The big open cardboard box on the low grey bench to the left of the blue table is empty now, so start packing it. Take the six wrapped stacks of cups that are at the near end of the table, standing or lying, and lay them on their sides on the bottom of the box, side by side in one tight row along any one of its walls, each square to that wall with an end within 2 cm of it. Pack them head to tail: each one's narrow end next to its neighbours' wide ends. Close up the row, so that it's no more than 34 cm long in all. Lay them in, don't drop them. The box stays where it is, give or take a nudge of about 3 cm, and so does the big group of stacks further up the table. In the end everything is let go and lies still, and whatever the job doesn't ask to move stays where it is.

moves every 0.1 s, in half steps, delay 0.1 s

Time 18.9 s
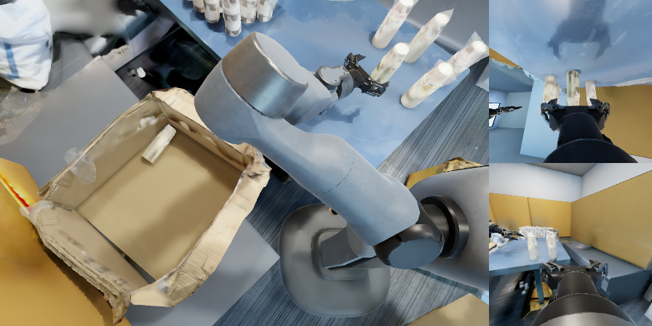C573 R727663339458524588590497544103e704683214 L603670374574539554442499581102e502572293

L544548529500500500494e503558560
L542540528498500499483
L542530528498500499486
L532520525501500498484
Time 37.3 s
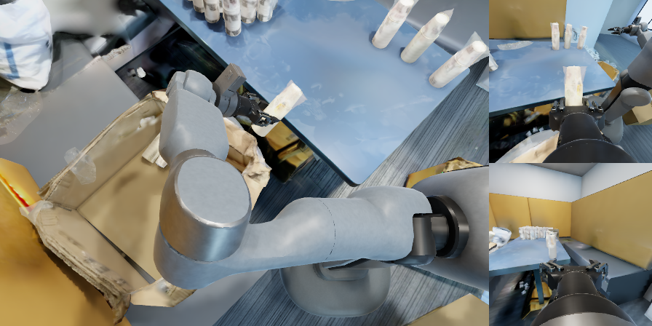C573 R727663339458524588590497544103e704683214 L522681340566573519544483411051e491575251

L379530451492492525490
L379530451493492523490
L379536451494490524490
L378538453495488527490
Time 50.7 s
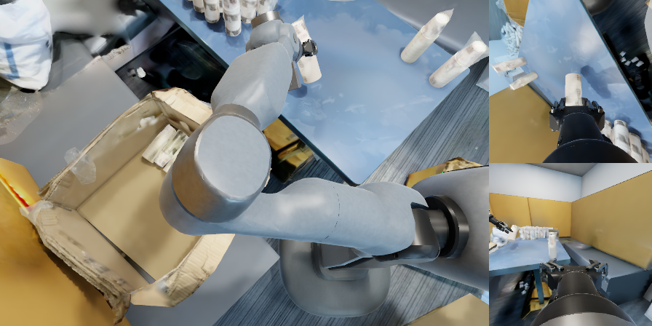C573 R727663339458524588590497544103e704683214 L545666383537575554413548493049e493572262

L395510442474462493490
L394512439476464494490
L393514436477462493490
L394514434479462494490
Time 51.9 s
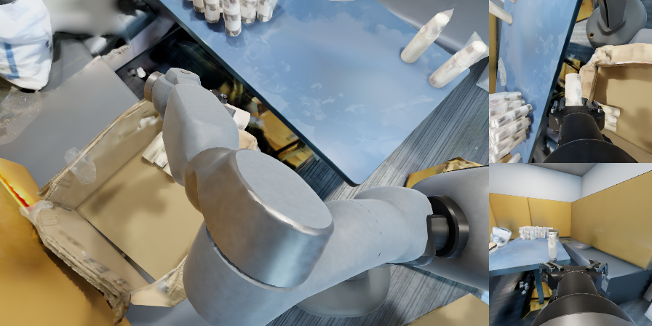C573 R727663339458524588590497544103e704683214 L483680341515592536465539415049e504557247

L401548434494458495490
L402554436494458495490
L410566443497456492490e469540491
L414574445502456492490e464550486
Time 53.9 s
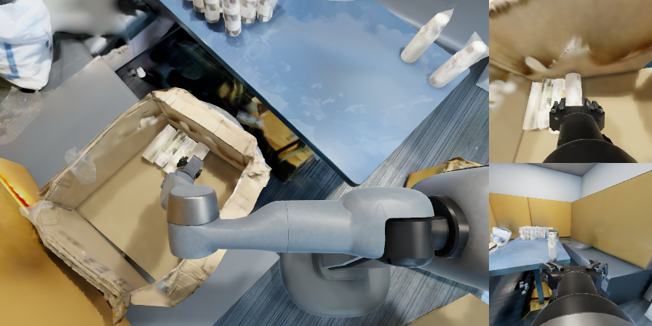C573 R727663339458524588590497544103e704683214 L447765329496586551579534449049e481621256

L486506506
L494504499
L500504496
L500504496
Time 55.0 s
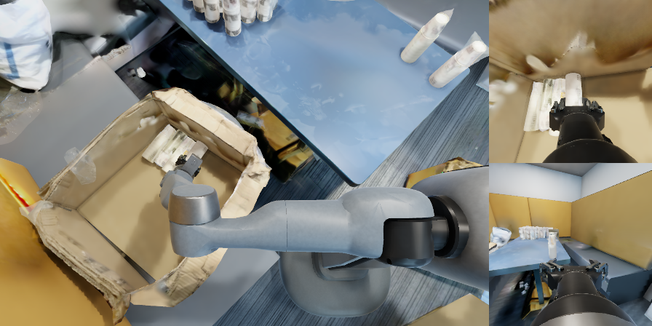C573 R727663339458524588590497544103e704683214 L445766331495586551579535449053e481623256

hold
hold
hold
L501482489
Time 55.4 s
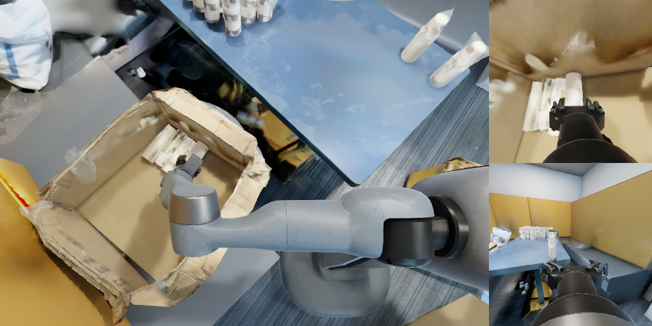C573 R727663339458524588590497544103e704683214 L445766331495586551579535449057e481622256

L503464481
L505434478501502498500
L515418479
L525396481505506491511
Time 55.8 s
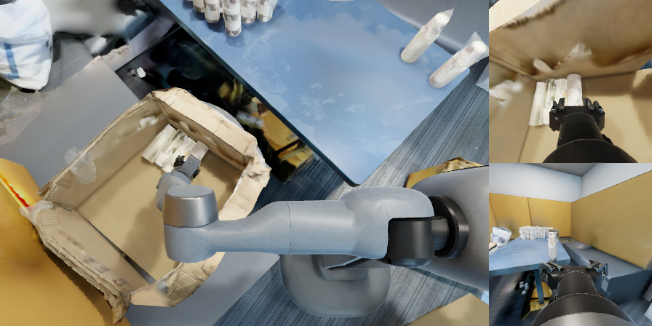C573 R727663339458524588590497544103e704683214 L446756327496586551579534449057e481613254

L539384486508510484511
L541380490510514480519
L547380497512516477513
L553382507512516477518e522426491
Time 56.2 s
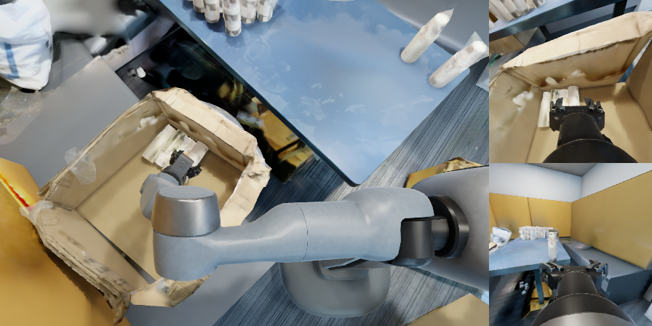C573 R727663339458524588590497544103e704683214 L453732325510582556578528445072e484594250

L555382510511514479513e524432488
L570392516511516479519
L581398521513516480513
L595410529513514480513
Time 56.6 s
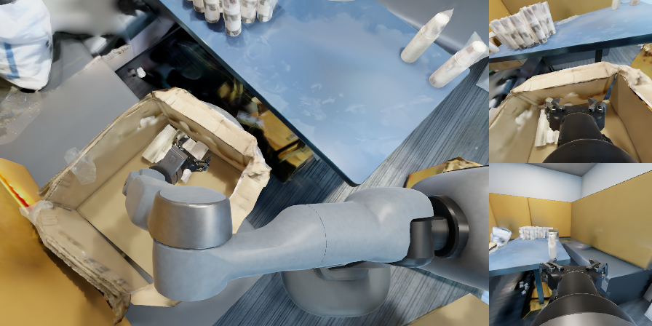C573 R727663339458524588590497544103e704683214 L466709327530574560576520438093e489581247

L603418532513514480507e517482453
L617434535514516478500e509500451
L618442538514516478500
L625456537511516479500
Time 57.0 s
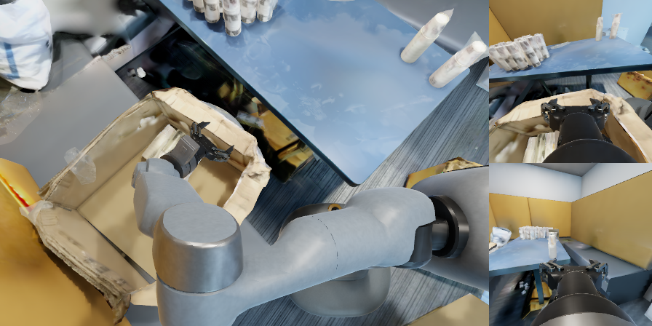C573 R727663339458524588590497544103e704683214 L488694333546563563572514432102e491578240

L626462540511516479500
L629470537511516479500e487536482
L631476538511518479500e482548486
L633478539512518477500
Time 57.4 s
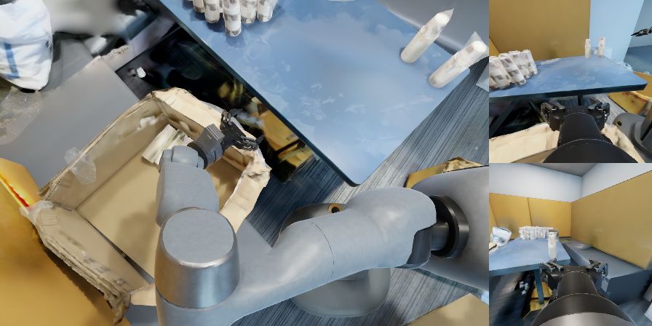C573 R727663339458524588590497544103e704683214 L513687341562550561566509425102e490582238

L631480538512516477500
L630484535511516479500
L630486535511518479500
L630486535510518476500
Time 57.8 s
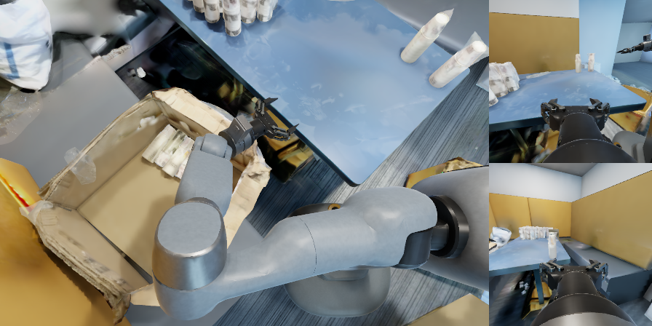C573 R727663339458524588590497544103e704683214 L540684349575534556558505419102e485594242

L628486536510518476500
L626484535511516479500
L626484535510514480500
L628482532507514481500
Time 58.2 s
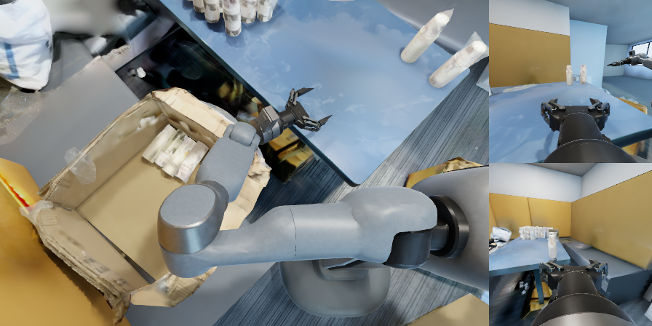C573 R727663339458524588590497544103e704683214 L567682357586518548549502413102e481611252

L628480532508512484500
L627478534506508488500
L628478532505506491500
L628476530504506493500
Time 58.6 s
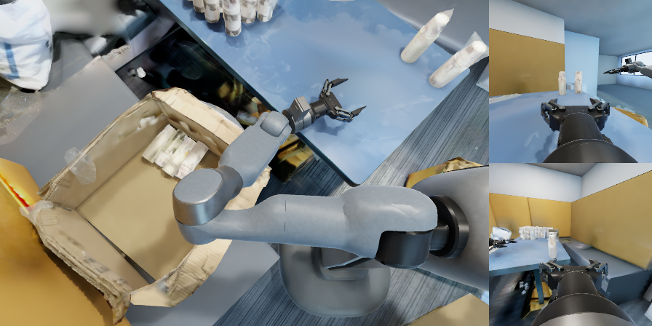C573 R727663339458524588590497544103e704683214 L594680363590507543543501410102e483630264

L628474530503506495500e534602551
L628476530503504495500e546610551
L626480531501502494500
L620490530
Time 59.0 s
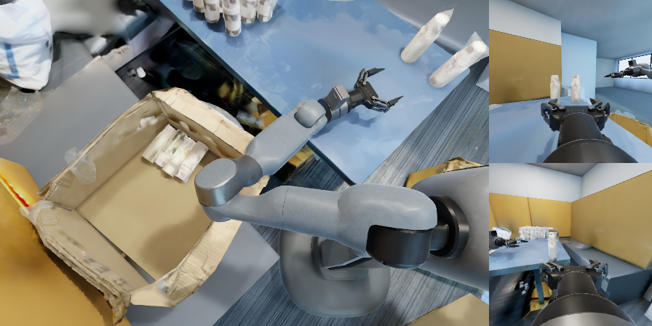C573 R727663339458524588590497544103e704683214 L621676370592504540540500408102e490650276

L615492534
L596504531e568576551
L582510529e568568539
L557516529
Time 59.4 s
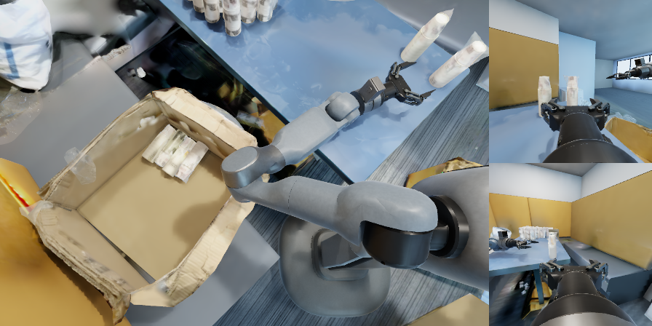C573 R727663339458524588590497544103e704683214 L644676375592503539539500408102e503665288

L543516522
L520510515
L505504507
L497502505
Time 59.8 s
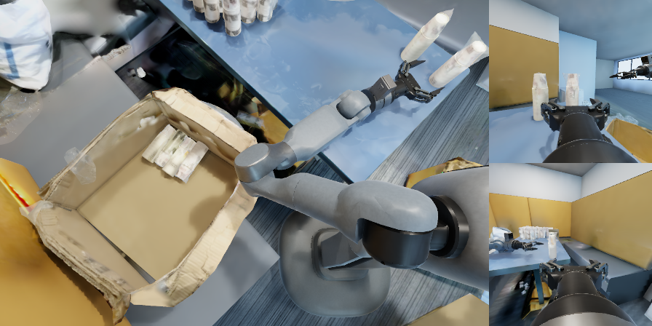C573 R727663339458524588590497544103e704683214 L651678378592503539539500408102e510671292

hold
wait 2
L518504509
L535508516
L552518522501500498494
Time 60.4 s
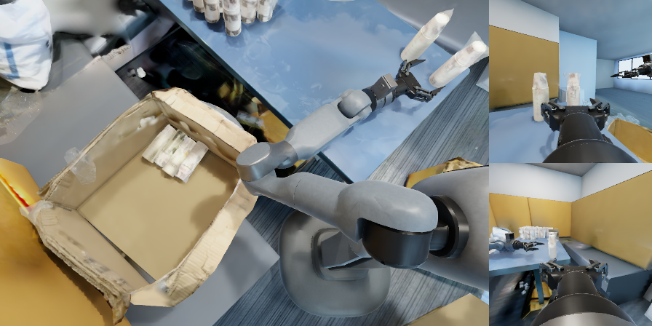C573 R727663339458524588590497544103e704683214 L654679380592503539539500408102e512672294

L557528529500500500494
L555522528499500502483
L548510529500498500486e553526520
L536504523500498500484e543522513
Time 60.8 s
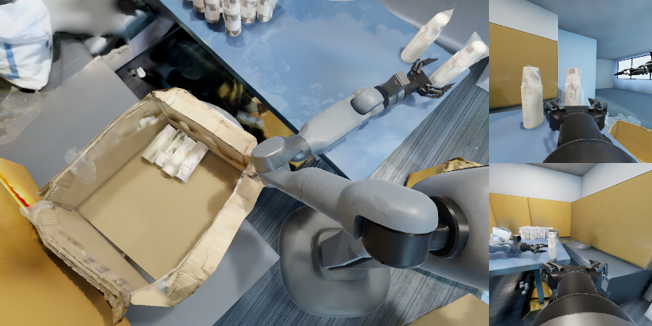C573 R727663339458524588590497544103e704683214 L665682385592502539539501408091e522677300

L528506515498500499491
L512504511500500500460
L504500505500500500462
L499500502500500500473
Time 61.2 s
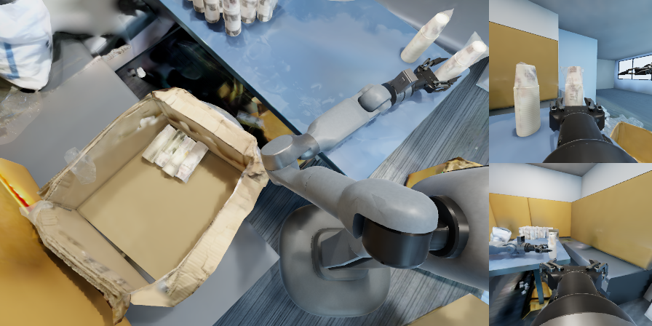C573 R727663339458524588590497544103e704683214 L670683387592502539539500408060e528679302

L500500500500500500491
L500498500500500500492
L500498500500500500492
L493478496500500500460
L488456494500500500460
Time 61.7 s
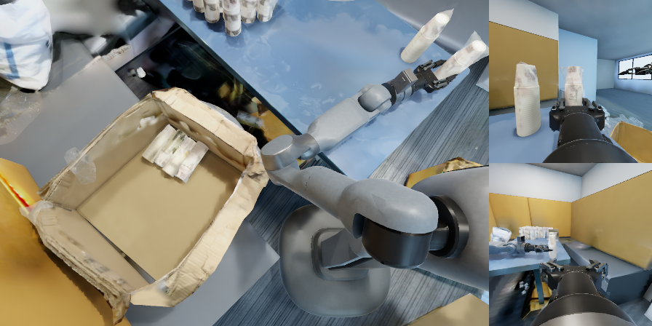C573 R727663339458524588590497544103e704683214 L670682387592502539539500408051e527679302

L482432495500500500460
L481426493
L488450494e492500494
L497480496e502508492
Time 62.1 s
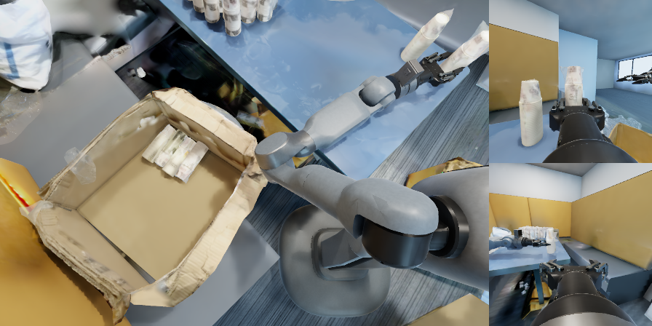C573 R727663339458524588590497544103e704683214 L667671386592503539539500408050e524676302

L502500496
hold
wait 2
L484488496
L470478493
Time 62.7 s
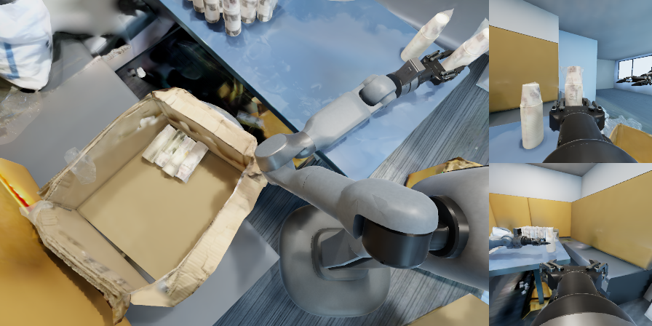C573 R727663339458524588590497544103e704683214 L666670386592503539539500408050e523677301

L437478492
L417484487
L390492486499498502490
L378494480498500504490e424468425
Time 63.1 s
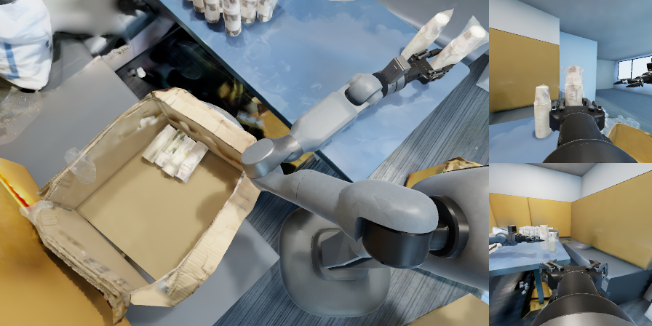C573 R727663339458524588590497544103e704683214 L652666384592503539539500408050e513672294

L371500476497500505490e426462417
L371504475495498506490
L371508472494498508490
L372508470493498510490
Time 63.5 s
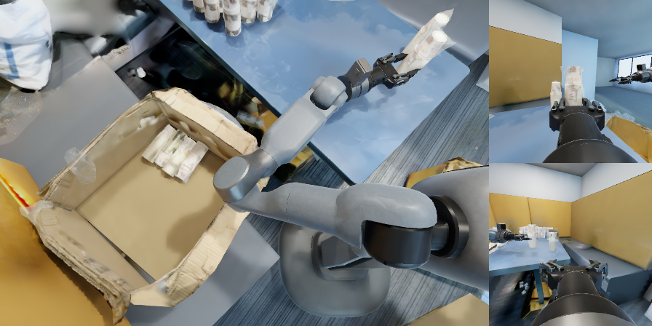C573 R727663339458524588590497544103e704683214 L625666379592508539539498408050e497661278

L372512468491498513490e444414422
L375514467490496515490e452404423
L375516463488494519490
L375518458486494522490
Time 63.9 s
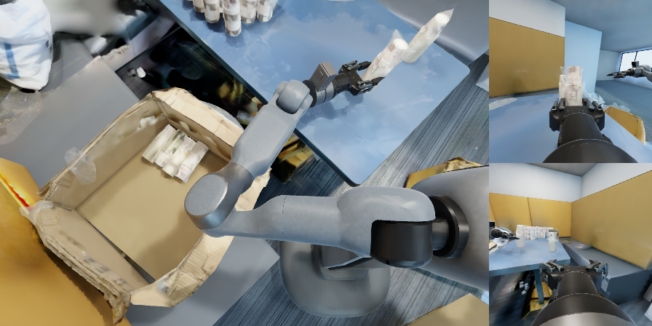C573 R727663339458524588590497544103e704683214 L598669372589519540542496409050e485640263

L379516456487494525490
L380520454486494527490
L382520450485492528490
L381522448485490528490e543312482
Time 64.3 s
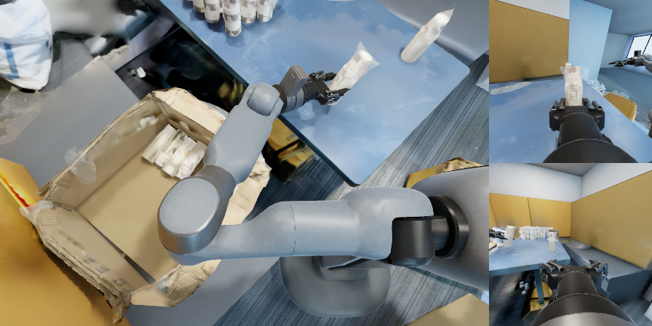C573 R727663339458524588590497544103e704683214 L572672363582538542547495412050e482605253

L383522442486492527490e553340484
L383526440486492527490
L380526441486488527490
L378520444487488525490
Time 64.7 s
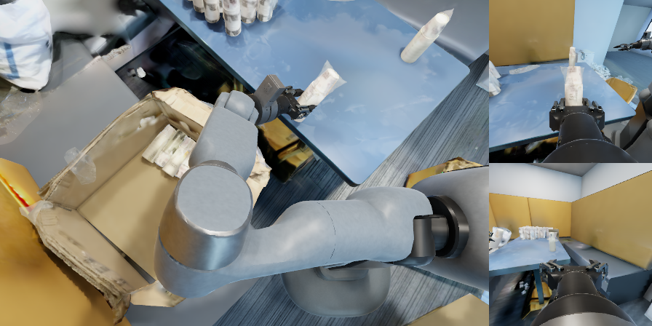C573 R727663339458524588590497544103e704683214 L548676351570558542553496415050e492574249

L382522442487490525490
L380524441489490526490
L381524439490488524490
L382528437490488524490
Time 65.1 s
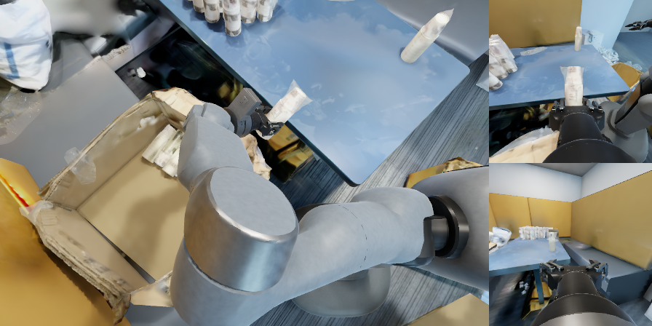C573 R727663339458524588590497544103e704683214 L524681338556572540559499420050e501562245

L382530437491488522490
L383532440491486522490
L381538439491486522490
L383542438491486522490
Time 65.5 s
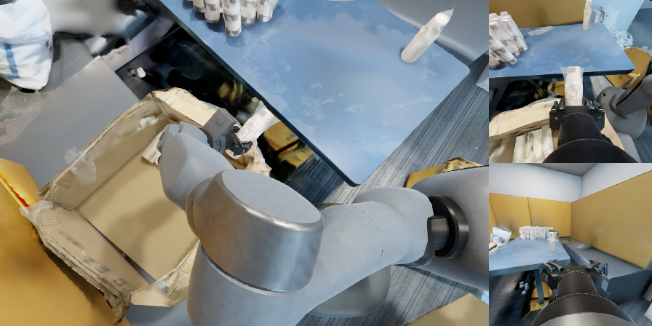C573 R727663339458524588590497544103e704683214 L501688325540583539566503425050e505557245

L385552439491486522490
L391556442491486522490
L396570449489484521490
L399578455489482521490
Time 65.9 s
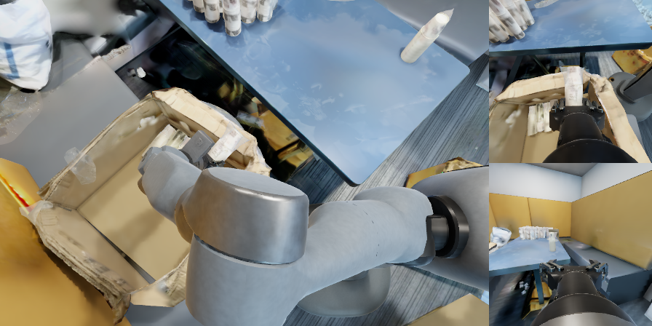C573 R727663339458524588590497544103e704683214 L478700313522591536572510431050e503559247

L413594469489482521490
L420604477490482524490
L440612494490482524490
L452616507488482523490
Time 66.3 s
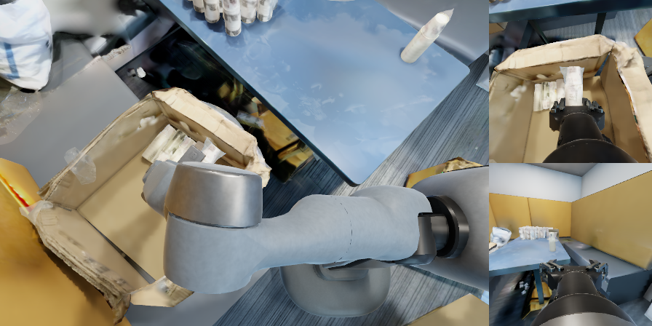C573 R727663339458524588590497544103e704683214 L462717307505595532578516439050e496567252

L470616523490486524490
L476614526488486528490
L490602529491490522490
L495592531493492519490
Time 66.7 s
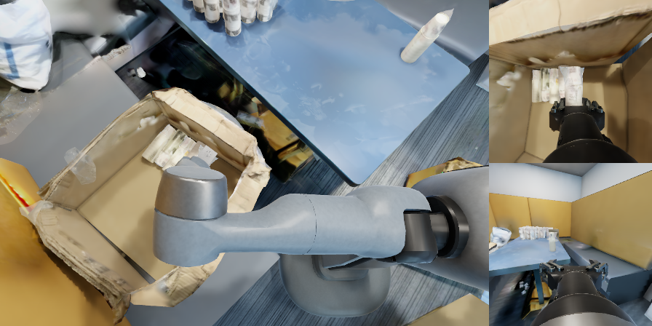C573 R727663339458524588590497544103e704683214 L454744310481596521580527447050e485590256

L492580525494494515490
L498570526496496512490
L493554519498496508490
L496544521
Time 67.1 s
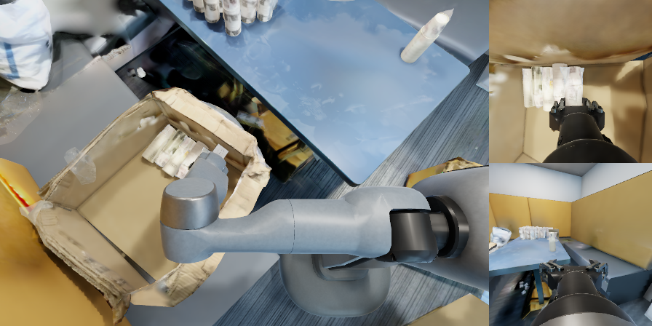C573 R727663339458524588590497544103e704683214 L454761315471595516579532449050e481611255

L484528514
L483518511
L485504508
L493498505
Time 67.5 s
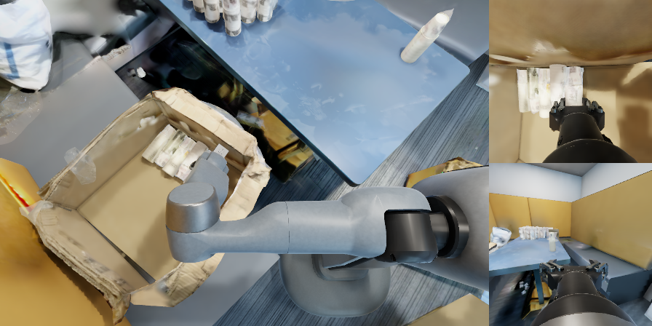C573 R727663339458524588590497544103e704683214 L453767317471594516579533449050e481619255

L496498503
L496498503
L497498501
L497498501
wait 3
L497500501499500502514
L497500501499500502506
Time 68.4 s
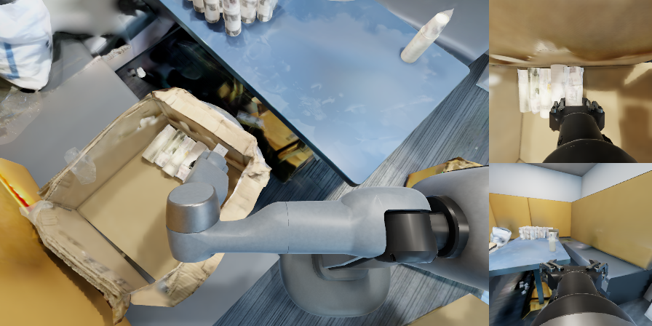C573 R727663339458524588590497544103e704683214 L452766317470594516579534449050e481619255

L501500503500500500505
hold
hold
hold
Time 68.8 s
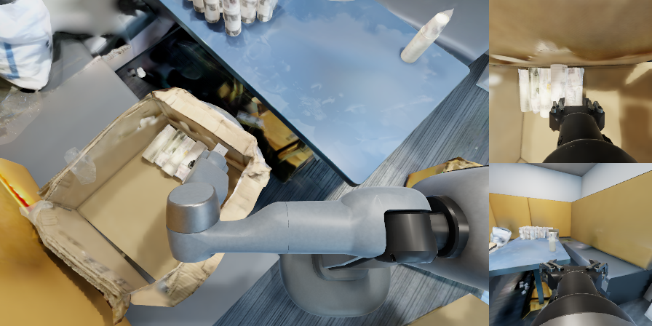C573 R727663339458524588590497544103e704683214 L452766318470594516579534449057e481619255

L503482495
L504464488500502500500
L499436479496512503500
L499422470493522505500
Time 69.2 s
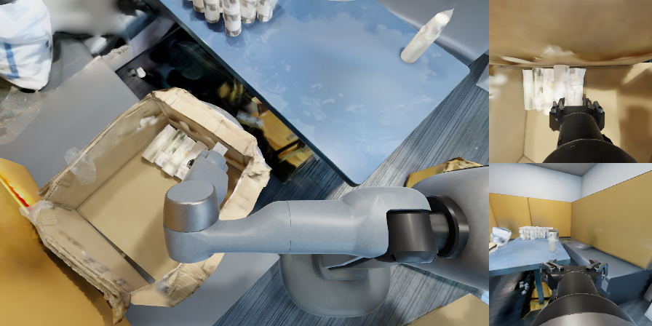C573 R727663339458524588590497544103e704683214 L452762318470594516579534449057e481615255

L499404472491532509510
L507398470489540512510
L515394476489542517516
L526396480487542520511e548380534
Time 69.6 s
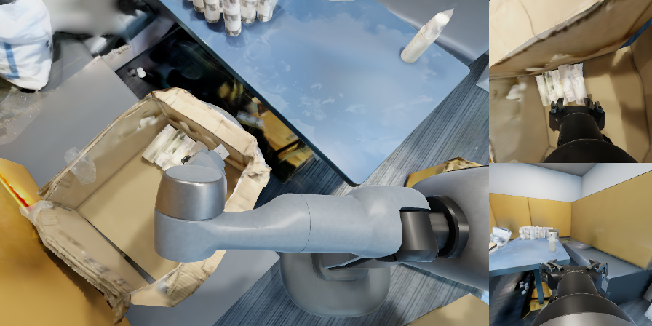C573 R727663339458524588590497544103e704683214 L450739313465592519560537429066e486589258

L544398493490542520516e555386537
L558400505491542518512
L574410518495544513517
L583418527500544509512
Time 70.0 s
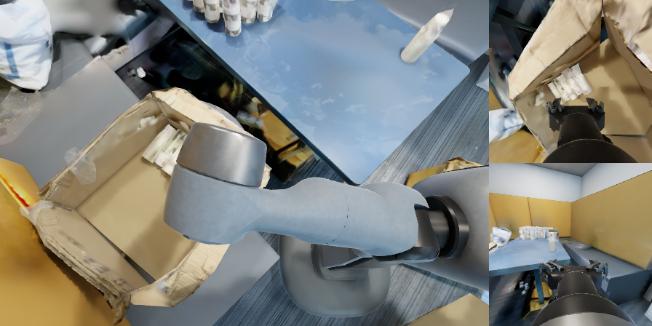C573 R727663339458524588590497544103e704683214 L458717314459587526528540413084e497566263

L593432534504544505516
L595440542509544505511
L597448543509542505507
L600452547508542506500
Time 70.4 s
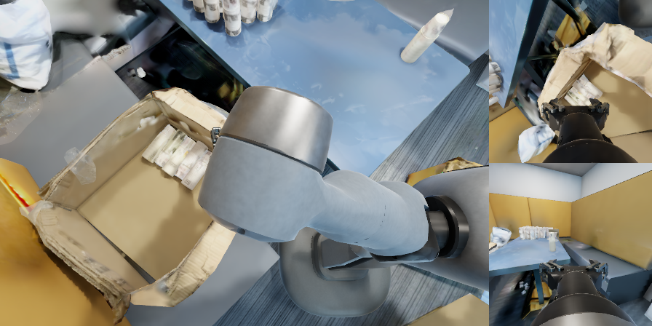C573 R727663339458524588590497544103e704683214 L476702324465583543496544410101e508553264

L602456555507544508500
L604460556507544508500
L602464555507542508500
L601466552506542510500
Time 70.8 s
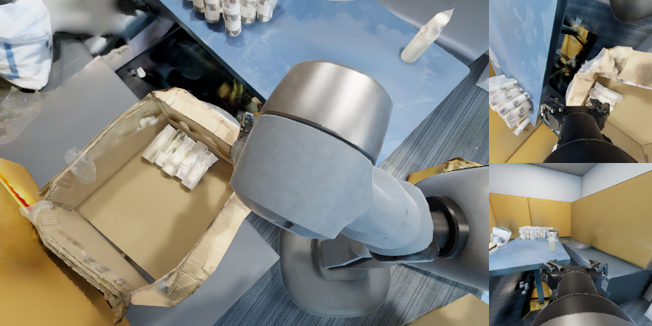C573 R727663339458524588590497544103e704683214 L497693336476578557465548420102e515547265

L602468555508544511500
L604470556508544511500
L602472555506542510500
L602474555507544513500
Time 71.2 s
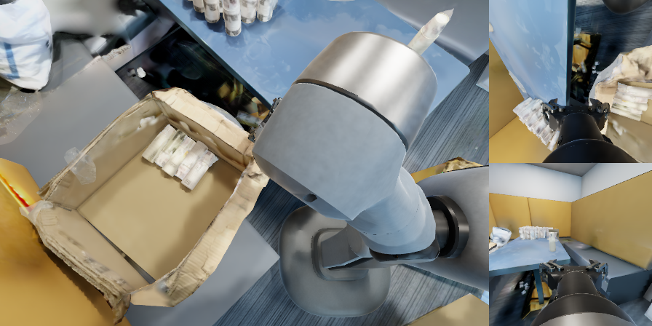C573 R727663339458524588590497544103e704683214 L518685348490573567438549438102e519545268

L601476554507544513500e505500521
L600478551508544511500e502502519
L598476555509546509500
L595478556511546510500
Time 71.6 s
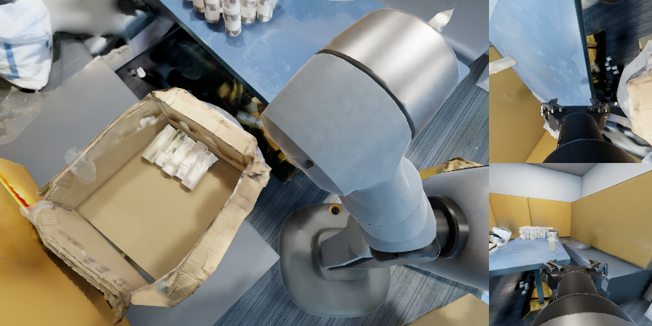C573 R727663339458524588590497544103e704683214 L540680360508569572418546466102e521544273

L595478556513546509500
L596480554512546508500
L594478553514546507500e495514536
L594478553516548508500e490520537
